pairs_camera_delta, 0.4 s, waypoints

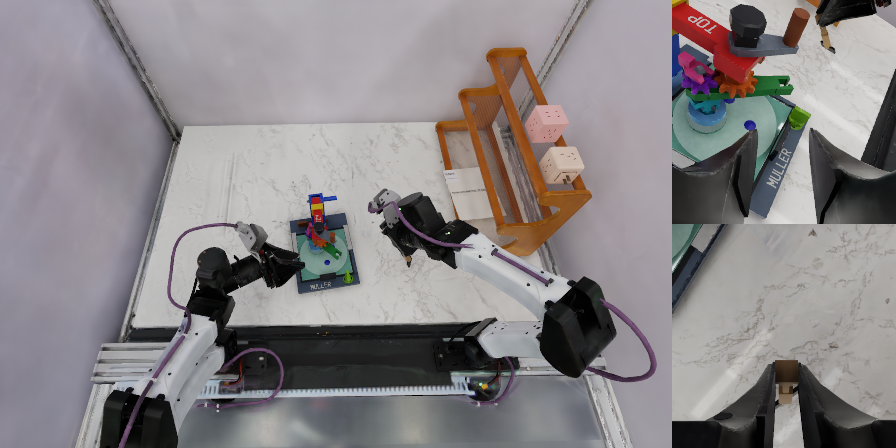R 155 40 942, -35 -8 93, 71 -68 20, 15. L -97 84 879, 86 -40 32, 51 53 -68, 35. Camera 953, -1 -50 -87

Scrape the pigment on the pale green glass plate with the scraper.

R: position x=-59 y=-3 z=-31 rotation rx=+13.4 ry=-22.1 rz=+5.8 grip=-15 | L: position x=+0 y=+0 z=-1 rotation rx=+0.3 ry=+0.2 rz=+0.1 grip=+1
